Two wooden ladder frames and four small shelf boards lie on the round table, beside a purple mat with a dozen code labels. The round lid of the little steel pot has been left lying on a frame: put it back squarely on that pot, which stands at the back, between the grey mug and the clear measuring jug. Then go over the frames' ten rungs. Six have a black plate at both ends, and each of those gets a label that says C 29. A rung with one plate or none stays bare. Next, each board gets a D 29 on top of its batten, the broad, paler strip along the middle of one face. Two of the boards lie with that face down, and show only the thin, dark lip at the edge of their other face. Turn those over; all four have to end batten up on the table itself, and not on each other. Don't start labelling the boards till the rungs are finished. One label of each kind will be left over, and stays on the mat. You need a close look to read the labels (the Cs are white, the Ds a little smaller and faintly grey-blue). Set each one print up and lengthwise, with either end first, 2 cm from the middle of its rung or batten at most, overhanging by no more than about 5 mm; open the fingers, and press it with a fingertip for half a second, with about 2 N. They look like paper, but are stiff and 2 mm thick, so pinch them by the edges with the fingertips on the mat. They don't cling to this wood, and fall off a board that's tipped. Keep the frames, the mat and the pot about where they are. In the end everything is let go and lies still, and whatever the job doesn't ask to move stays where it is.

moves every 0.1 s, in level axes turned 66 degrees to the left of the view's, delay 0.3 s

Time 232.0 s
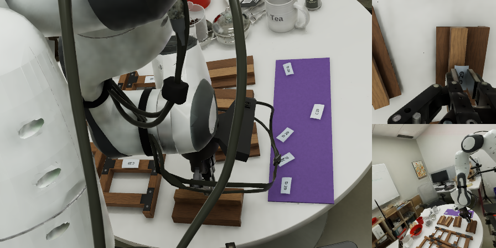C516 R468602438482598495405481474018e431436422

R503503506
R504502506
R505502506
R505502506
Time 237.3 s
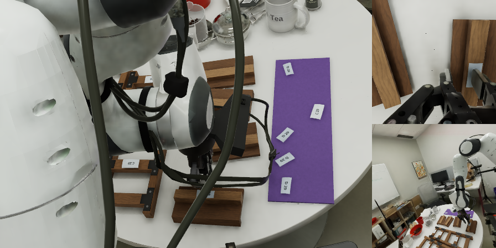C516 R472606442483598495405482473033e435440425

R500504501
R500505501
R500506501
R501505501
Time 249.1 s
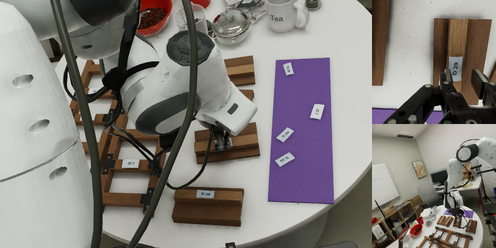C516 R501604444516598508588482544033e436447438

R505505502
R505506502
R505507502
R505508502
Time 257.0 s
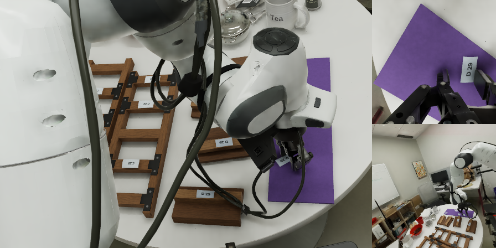C516 R501613408499600498564502577040e445453429

R498499512
R499499510
R499499509
R500499509
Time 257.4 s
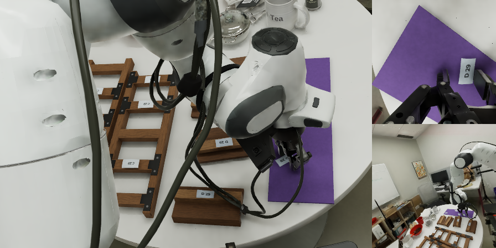C516 R501614410498600499563502577040e445453429

R500500509
R500500509
R500500509
R500500509
R500500509
R500500509
R500500509
R500500509
R500500509
R500500509
R500500509
R500500509
R500500509
R500500509
R500501509502499498468
R500501509502499498468
R499501508501499499471
R495502504501499500481
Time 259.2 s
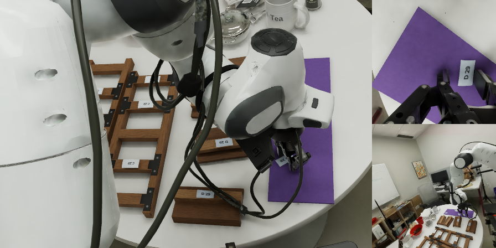C516 R501614410498600499563502577038e445454429

R493502501501499500490
R493501501501499500490
R493494501501499500490
R493487501
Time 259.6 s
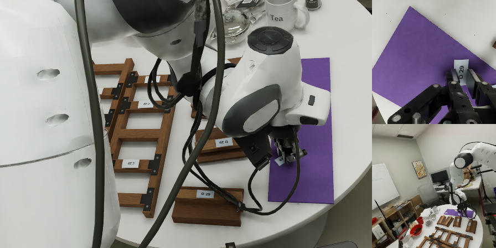C516 R503614412500600500563500578018e445454429

R496468508501501500490
R500450516501503499490
R511444540502507496490
R520445564503512494490
R524458582504517493490
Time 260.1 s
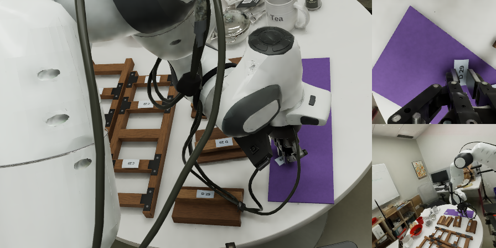C516 R503613411500600500563500578018e444453430

R526472588505521492490
R527484580505524492490
R530491569505527492490
R529498551505529494490
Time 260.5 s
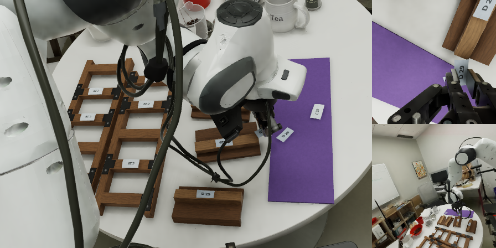C516 R511602428507600501571494571018e438448437

R527503539504529495490
R523505528504528497490
R519505523503526498490
R515504518503522499490
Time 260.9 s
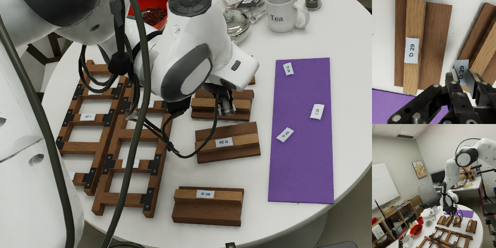C516 R517600449514599504585486551018e434450446

R512502516503518499490
R509500514503513500490
R507499512502509500490
R506497511502505500490
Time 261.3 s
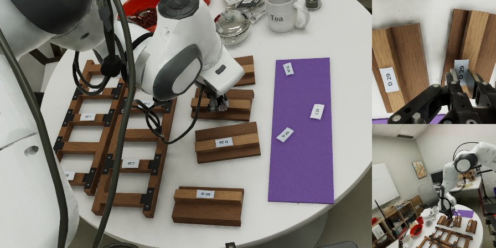C516 R521604454517599503594483529018e435456452

R505495510502504500490
R504494510502503500490
R503493510502502500490
R503493510
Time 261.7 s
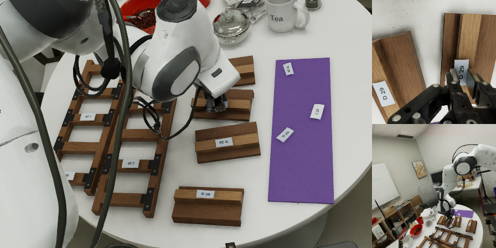C516 R523606455517598503596483522018e436459454

R502493511
R502493510
R502493510
R502493510
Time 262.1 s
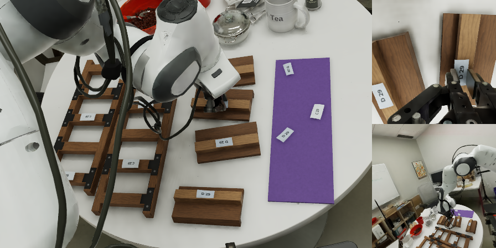C516 R523607456517598503596482522018e436460454

R502493510
R502493510
R502494509
R501494506
R500496502
R499497499
R499498498
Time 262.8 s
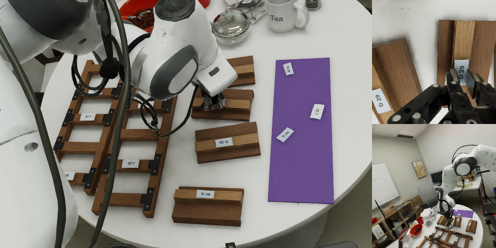C516 R524606458518598504596482521018e436460455

R499498498
R498498499
R498499500
R498499501
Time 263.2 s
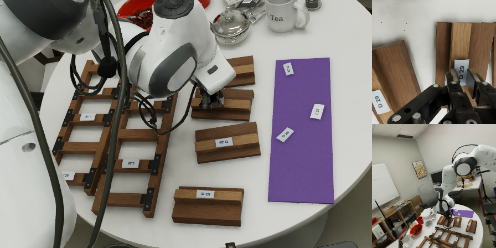C516 R524605458518598504596482520018e435460455

R498499501
R498499500
R498499500
R498499500
R498499500
R498500499
R498501498
R499501499
hold
R500500500500500500515
R500500500500500500515
R500500500500500500515
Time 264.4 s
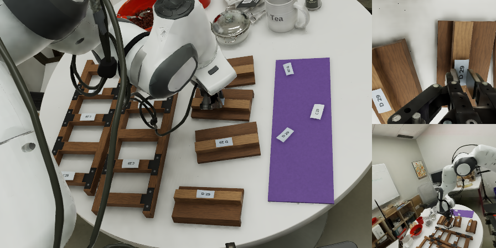C516 R524606458517598504596482520018e435460455

R500499500500500500506
R500497500
R501494500
R507493501
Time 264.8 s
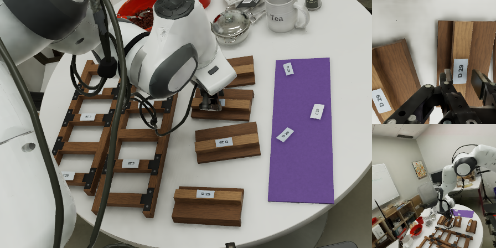C516 R524606458517598504596482520033e435460455

R512492501
R515494500
R518496501
R515500501
